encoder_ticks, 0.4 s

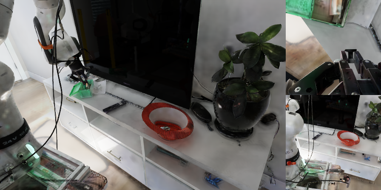R joints 1 35 20 -120 -52 153 -163, 543 220 144, 19 -11 -97, 72 -66 22, 18. Camera -173 -640 685, 72 44 -54, 48 -88 -8
2058,2441,2281,679,1452,3790,196,18

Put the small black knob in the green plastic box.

2031,2564,2348,846,1497,3740,253,0
